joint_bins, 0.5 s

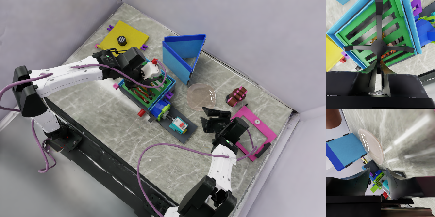R joints -2 116 68 -5 -31 65, 464 -204 65, 54 51 -67, -58 -35 -74, 55. L joints -24 109 90 -48 5 12, 384 129 118, 31 -24 -92, -61 -79 0, 11. Camera 201 -149 883, 20 15 -97, 58 -81 0

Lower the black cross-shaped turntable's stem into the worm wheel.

128 128 128 128 128 128 158 128 127 127 128 128 128 0
